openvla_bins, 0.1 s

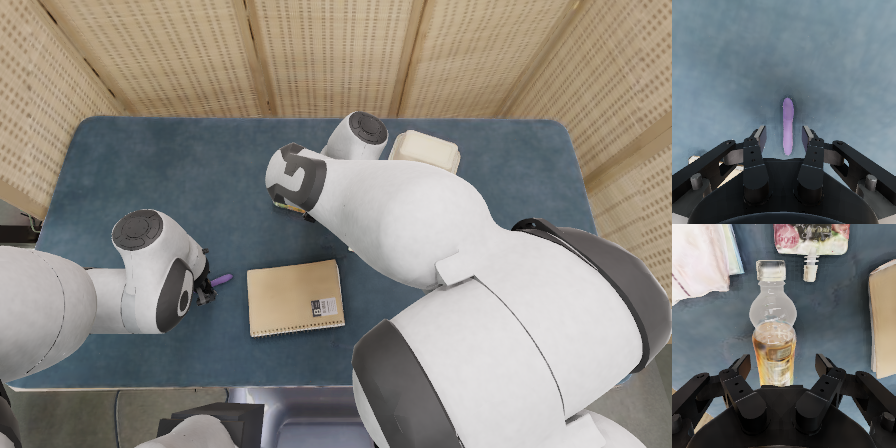R -55 -57 872, -33 30 90, -27 88 -39, 82. L -291 131 817, -3 38 92, -40 -85 34, 46. Camera 857, 2 -38 -92

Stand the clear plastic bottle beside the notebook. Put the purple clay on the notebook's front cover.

127 129 131 128 128 128 247 128 129 130 128 128 128 138
